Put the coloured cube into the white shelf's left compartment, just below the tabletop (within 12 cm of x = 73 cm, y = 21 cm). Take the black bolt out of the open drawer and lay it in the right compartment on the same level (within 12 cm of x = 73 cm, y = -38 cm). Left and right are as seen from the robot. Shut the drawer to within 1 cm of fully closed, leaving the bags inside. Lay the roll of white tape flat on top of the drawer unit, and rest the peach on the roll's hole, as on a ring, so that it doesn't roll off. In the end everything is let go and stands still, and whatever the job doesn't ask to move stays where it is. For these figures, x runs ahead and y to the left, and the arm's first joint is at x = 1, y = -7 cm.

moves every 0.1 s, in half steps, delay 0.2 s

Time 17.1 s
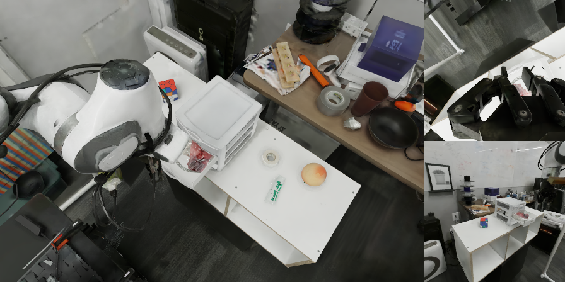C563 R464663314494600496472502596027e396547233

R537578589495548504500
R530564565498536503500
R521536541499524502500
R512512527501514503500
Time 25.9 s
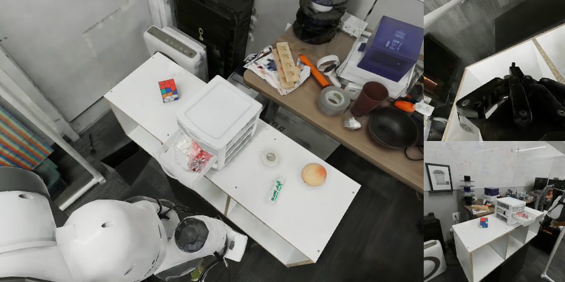C563 R514735279529595511461501592005e448581252

R542670535509488489496
R548650538510490487496
R551634540510490485496
R570602550512492482496
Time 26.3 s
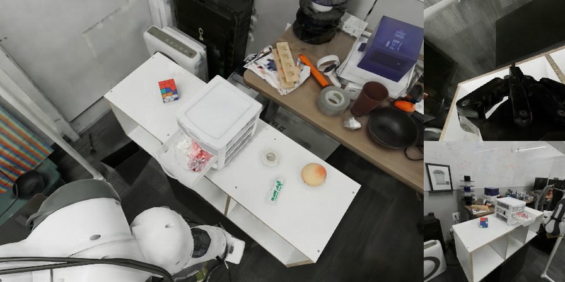C563 R517762280530595512458501591005e459605257

R588576560514492478496
R605542567516494475496
R613520572516494475496
R618506572516494475496
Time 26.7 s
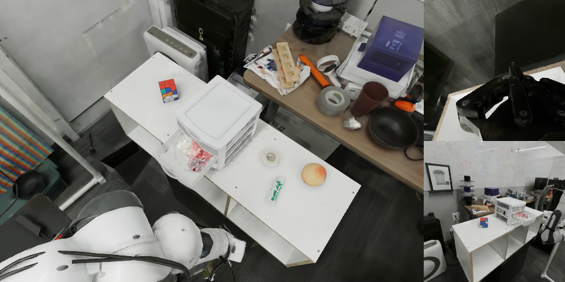C563 R524776284535592515457501590005e463623258

R619500570516494475496
R610500566515494476496
R604502560514496478496
R593506551513496480496
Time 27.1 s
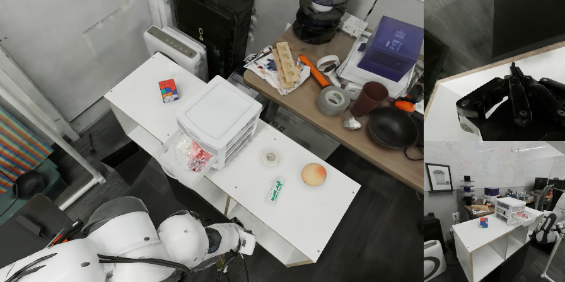C563 R539778292544587520457501590005e463634258

R584506547510496483496
R562504532508496486496
R544500524505496491496
R530496516506496494496
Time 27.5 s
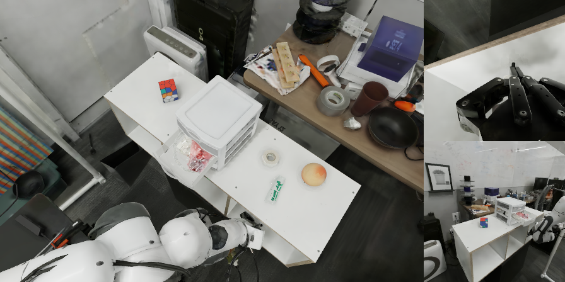C563 R548779297550583523457501590005e462641258

R523492513505496496496
R519490511
R515490510
R512490507
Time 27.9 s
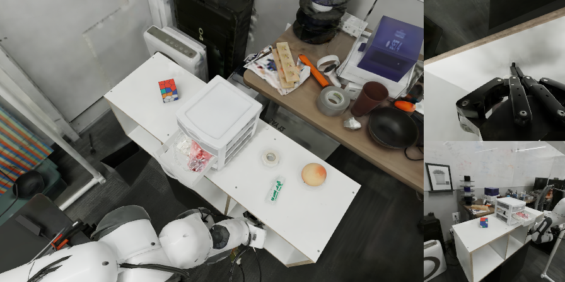C563 R551780299552582525457500590004e461645257

R507494504
hold
hold
R496502503
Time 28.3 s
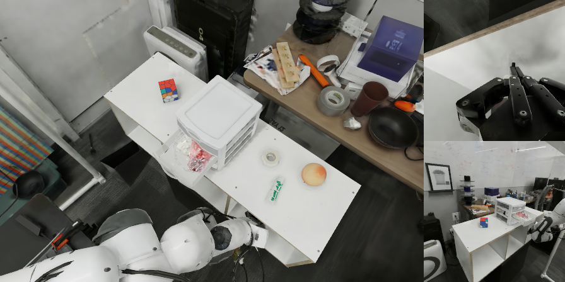C563 R553779300553581527456500590004e462646256

R496502503
hold
hold
hold
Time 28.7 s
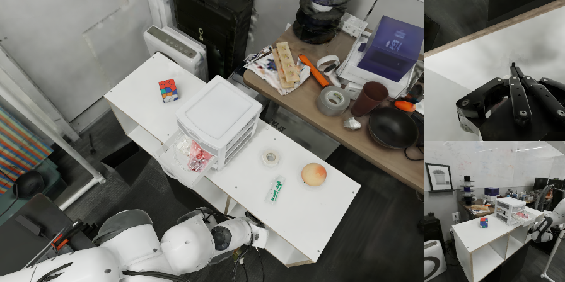C563 R552779300553581527455499589004e462646255

R500498500497500501518
R500498500497500501518
R500498500498500499517
R501496498498500499508
R475492484498500503500
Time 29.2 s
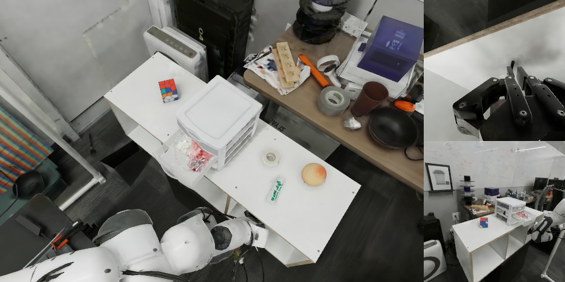C563 R552779300552581527455499589023e462646256

R447490468495500509500
R416484453492502514500
R394474444490502517500
R372460434488502521500
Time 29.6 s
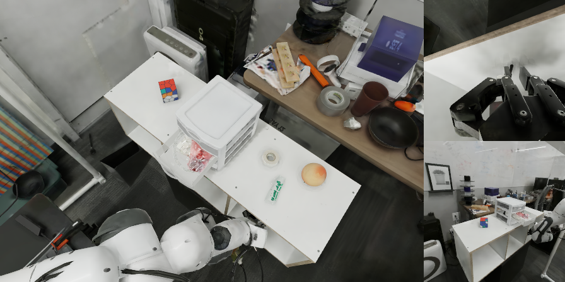C563 R548780298550583526455500589023e462643256

R353450428488502525500
R344420432488500525500
R341392440489498524500
R352348462490494517492
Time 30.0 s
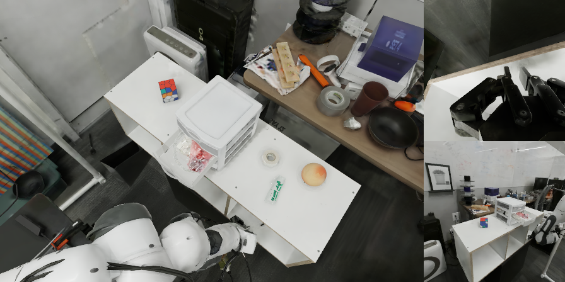C563 R535780292542588522454500589023e463633256

R365316480493492512492
R372294496495488509489
R375286499496488507494
R373286503495486504491
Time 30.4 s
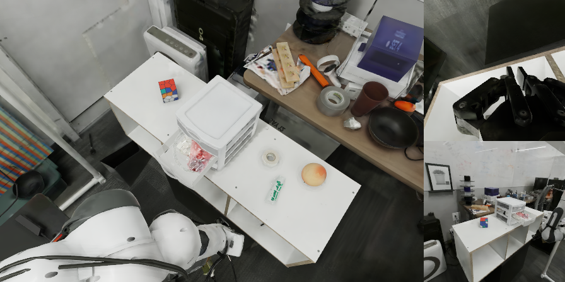C563 R517761289534592520451499587013e460609257

R368292503497484505495
R361302508497482505493
R356308512498482503500
R351316521500478500500
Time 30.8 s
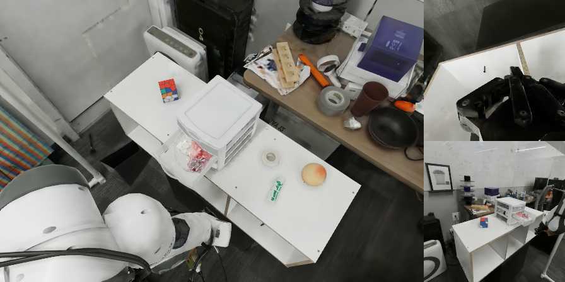C563 R504734293533592522445500583003e448583256

R348324528502476497500
R342332534506474494500
R341340535507472492500
R352360539507474492500
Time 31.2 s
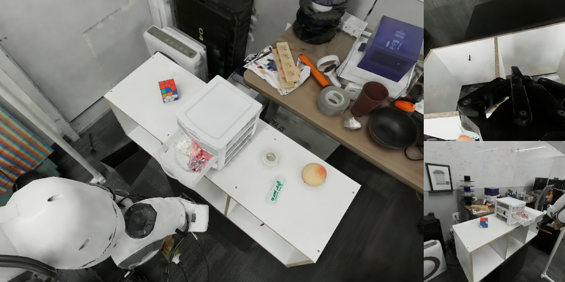C563 R487711301532591528435499576000e429563251

R367378543505478491500
R394408539504484493500
R417434534503490495500
R448460515502494497500
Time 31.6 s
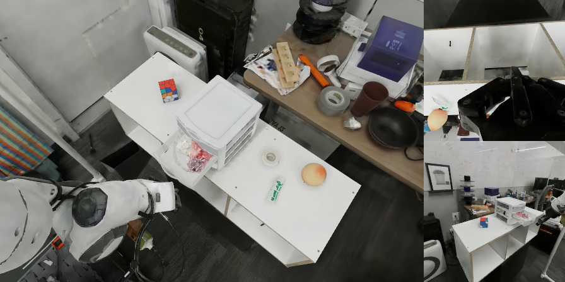C563 R469694310531588536425499567000e411552244

R472478496
R488490484
R492494482
R494494483
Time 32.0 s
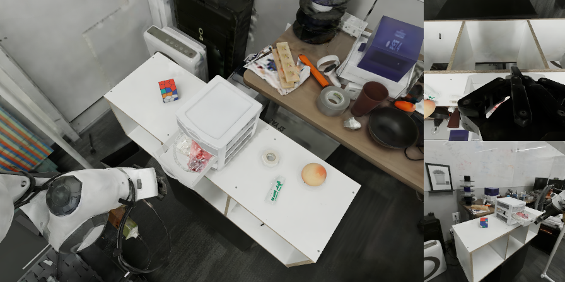C563 R463690314531587538423499564000e404549242

R494494483
R494492485
R495492488
R497494494
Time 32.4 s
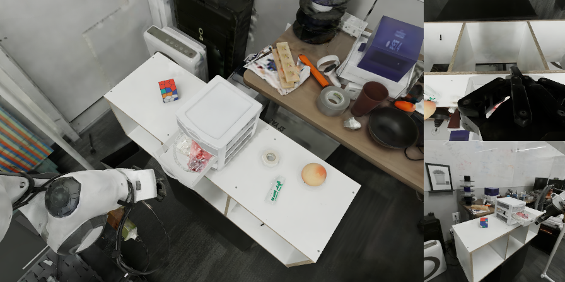C563 R463690313531588537424499565000e403549241

R499496497
hold
hold
hold
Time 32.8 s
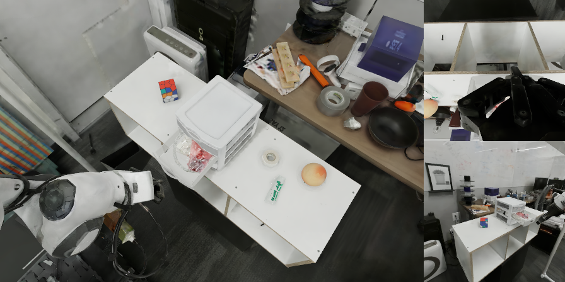C563 R462689312532587537424500565000e402549240

R502504501
R501504503
R501502503
R501502503
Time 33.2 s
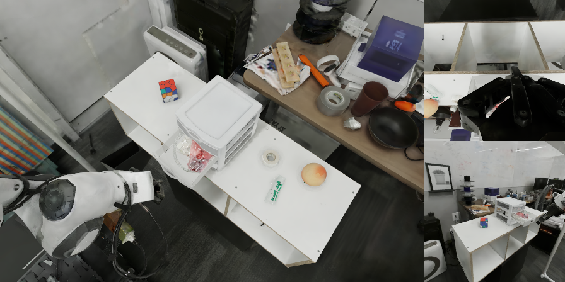C563 R462689312531587537424500565000e402549240

R501502503
R501502503
R501502503
R501502503
R501502503
R501502503
R501502503
R501502503
R516502520
R530502537
R545502555
R554504564
R560506577
R564506586
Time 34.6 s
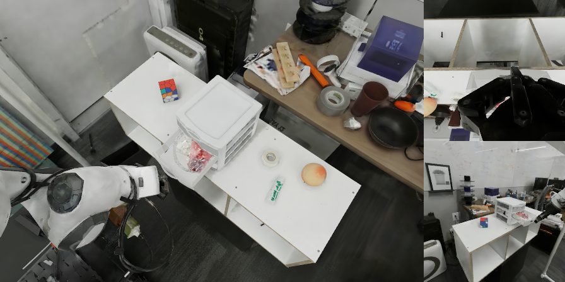C563 R466688316532587537424500565000e404549242

R570504592
R576504595
R570504584
R564506574
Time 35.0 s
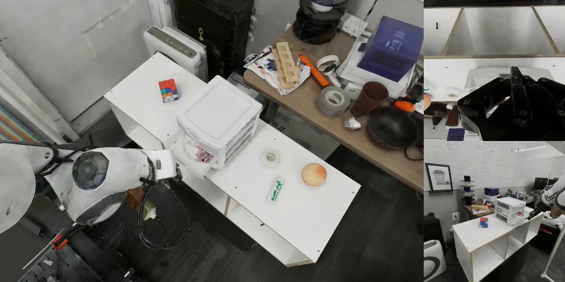C563 R474688326531588537424500565000e409552248

R553506561
R545506550
R532504534
R521502521
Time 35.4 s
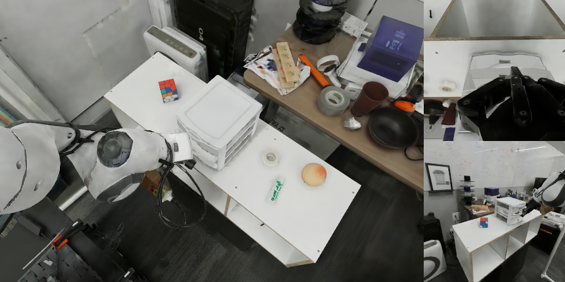C563 R483688337531588537423499564000e413556255

R512502511
R506500506
R503500504
hold
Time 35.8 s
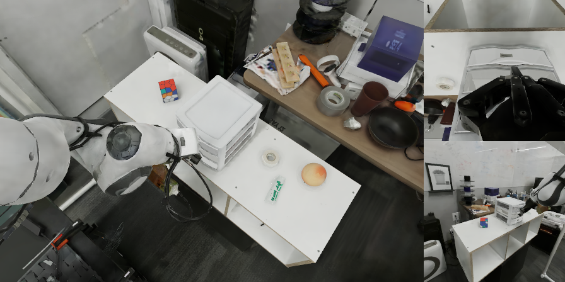C563 R485689340531587537424500564000e414557257

hold
hold
hold
hold
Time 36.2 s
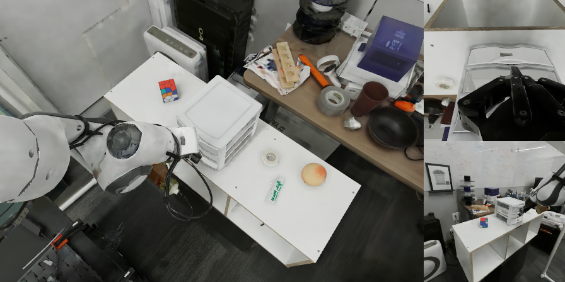C563 R486689340531587537424500565000e413557258

R487490470489496508500
R473480442479494513500
R482460401468492521514
R494440371463490525510
R545436360470498522526
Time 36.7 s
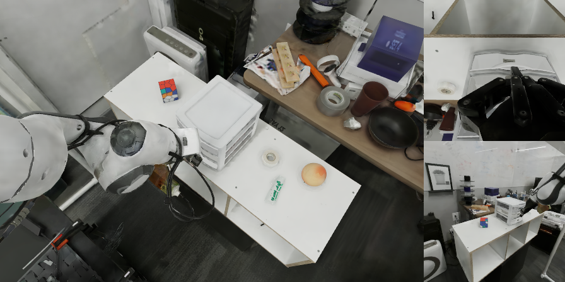C563 R485689335526592529422502562003e411556255

R593440362477504517518
R631450376481506510536
R651464389482506508527
R667474426482506508540
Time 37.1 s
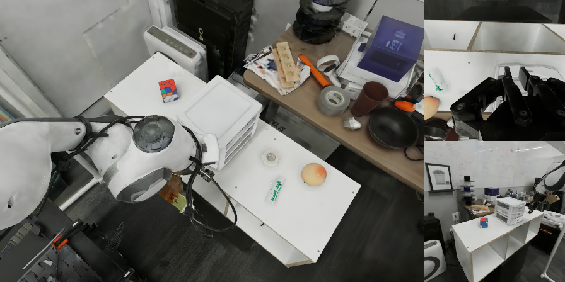C563 R495680315516597517422502562030e410552247

R680484460484506509532
R677500527486506508532
R673514580491504509524
R658532627494502506523
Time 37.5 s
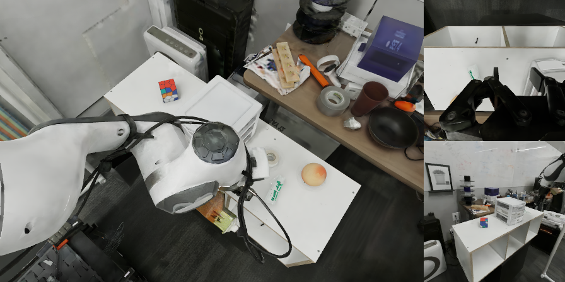C563 R519673305512599511424502564064e417556250

R647544652496502507514
R623564646497502505507
R604578633497504505500
R580578599497508505500
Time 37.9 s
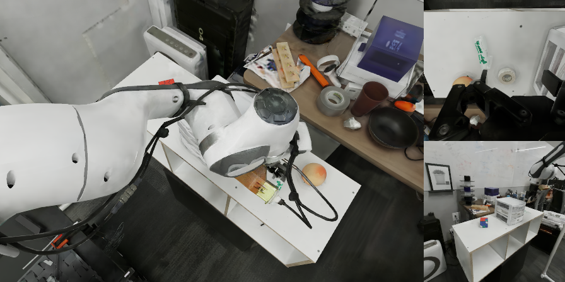C563 R535674322510599510423501564087e428568262

R561570571498508503500
R546548537499510502500
R535526515501510503500
R525510500501510503500
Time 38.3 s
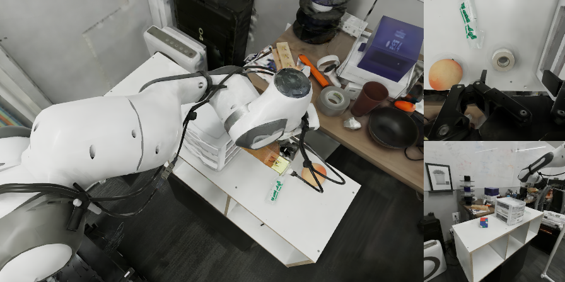C563 R544685339508599508421501562088e439585273

R520502493501510503500
R516502491501510503500
R513504489501510503500
R510508490502510501500
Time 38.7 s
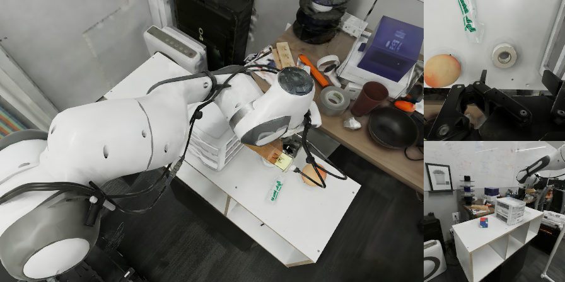C563 R546685340508599509422501562088e441589274

R508508490500506500500
R505506496
hold
hold
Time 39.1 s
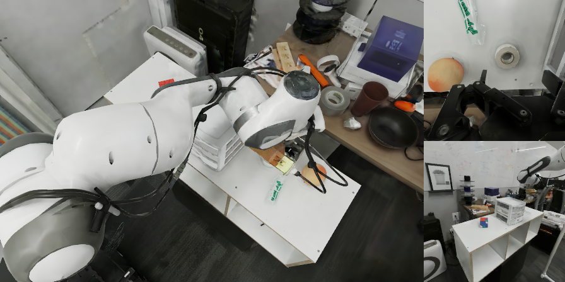C563 R547686338507599509424499565088e442590273

hold
hold
hold
hold
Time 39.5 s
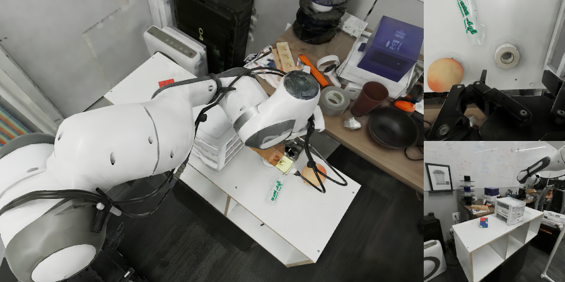C563 R547686339507599509424499565088e443590273

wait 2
R500526500
R502554501
R502574501
R502584501
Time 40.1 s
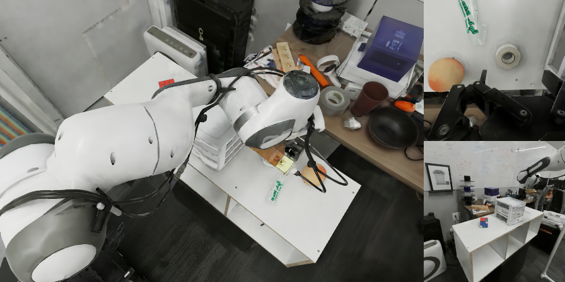C563 R547688339507599509424500565088e443591273

R503578502
R504568505
R506556506
R508548507
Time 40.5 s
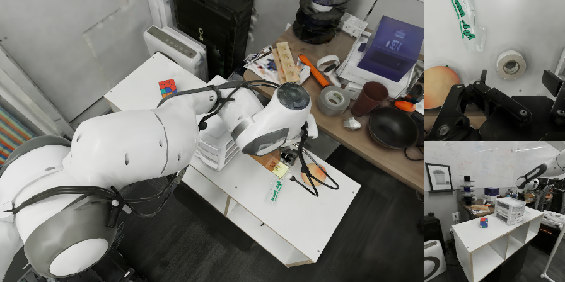C563 R547700338508599507424501565088e444596275

R510532508
R508518507
R508506507
R507500508
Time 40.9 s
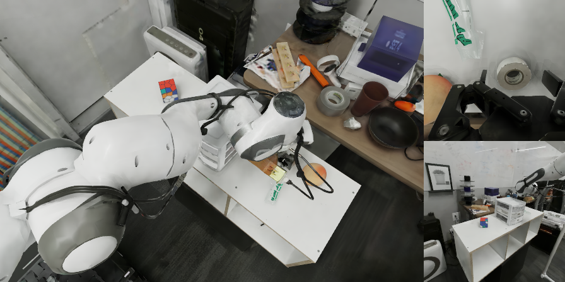C563 R547706338508599507424502565088e445599276

R505500507
R503502506
R503502504
R503504504
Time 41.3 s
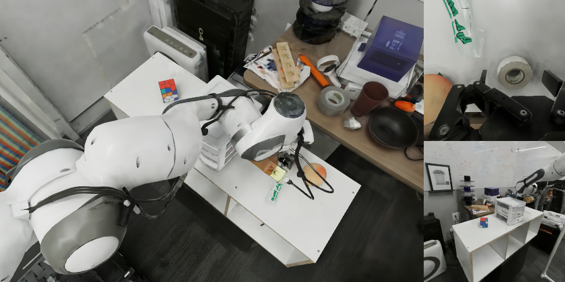C563 R548705339508599507424502565088e446600276

R501502503
hold
hold
hold
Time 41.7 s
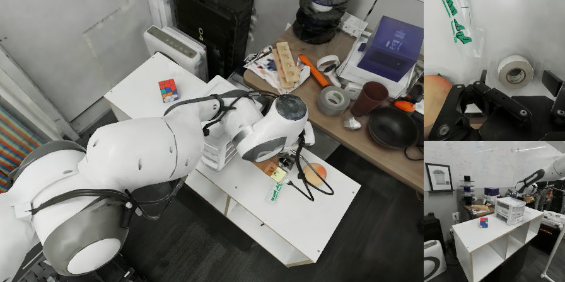C563 R548706339508599509425500566088e446600275

hold
R500500500500498500460
R500500500500498500460
R500500500500498500460
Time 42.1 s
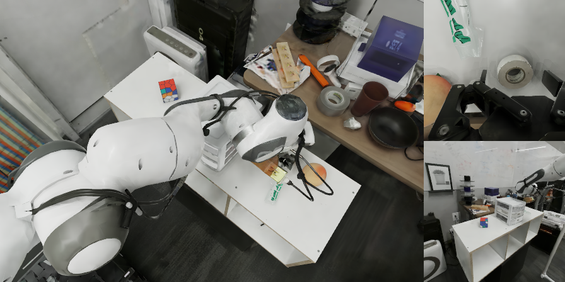C563 R548706339508599509425500566086e446600275

R500500500500500500460
R500500500500500500460
R500500500500500500460
R498500499500500500460
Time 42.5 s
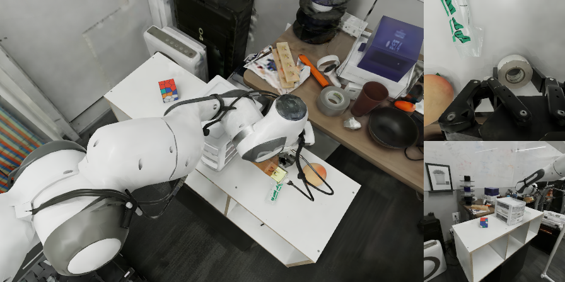C563 R548706339507599509424500566056e446600275

R498500499500500500460
R498500499500500500460
hold
hold
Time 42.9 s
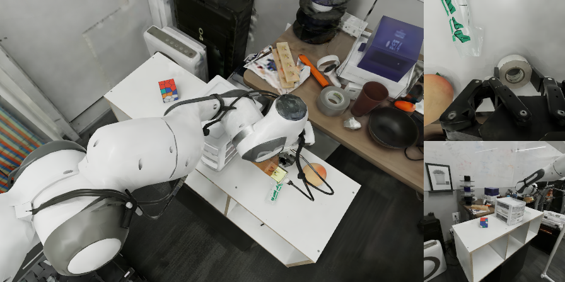C563 R548706339508599509424500566054e446600275

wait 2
R497468496
R495438493
R490386490
R482344483
R468312475
R457298467493500505490
R442298468491500504490
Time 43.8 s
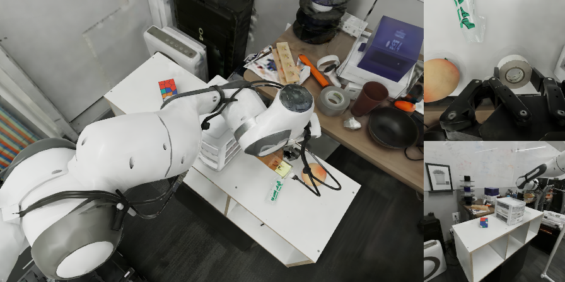C563 R550693341510599512424499566054e445595274

R431306471491502504490
R394346494491504504490
R361384517490506506490
R330440538490506506490
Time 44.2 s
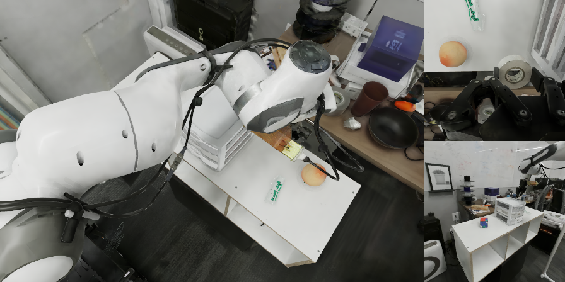C563 R545660342509599514423499564054e437580270

R313478549488506505490
R322502545489506503490
R339510539491506500490
R382524519494506499490
